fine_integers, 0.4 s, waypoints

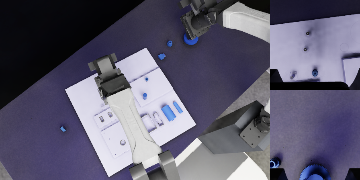R 439 -319 37, 42 -9 -90, -18 -98 1, 30. L 448 97 74, 34 -12 -93, -33 -94 0, 42. Camera 236 198 880, 22 -20 -95, -68 -73 0
43912,-31902,3740,30057,-2746,6730,2973,44812,9658,7386,29832,-5056,5567,4206

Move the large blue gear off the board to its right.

44870,-31537,2378,30013,-2258,7411,0,44499,9990,6784,30003,-4957,5187,4190
